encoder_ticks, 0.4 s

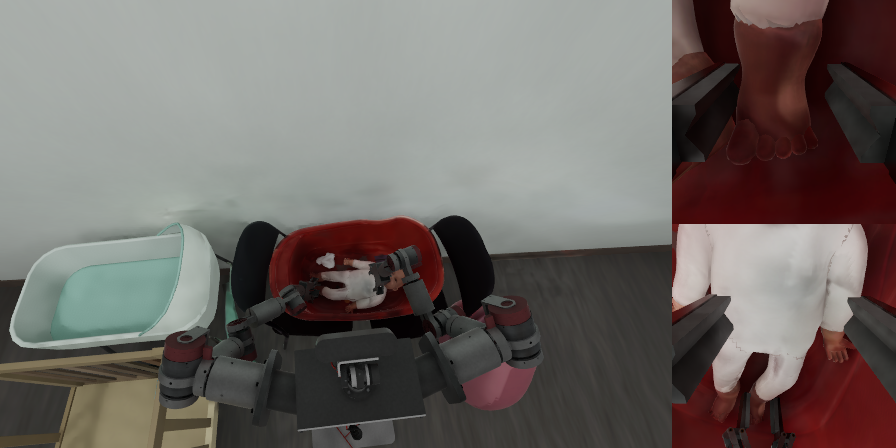R joints 128 -105 -83 -71 -9 96 99, 385 -152 199, 17 10 -98, -98 -12 -18, 63. L joints 51 101 -25 -26 -32 31 51, 431 105 28, 29 -31 -91, -87 31 -38, 48. Camera -114 37 1628, 49 -3 -87, -10 -99 -2
3501,856,1105,1237,1943,3140,3170,63,2634,3202,1768,1758,1687,2396,2630,48

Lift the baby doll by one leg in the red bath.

3501,856,1105,1237,1943,3140,3170,63,2619,3271,1786,1852,1677,2358,2620,58
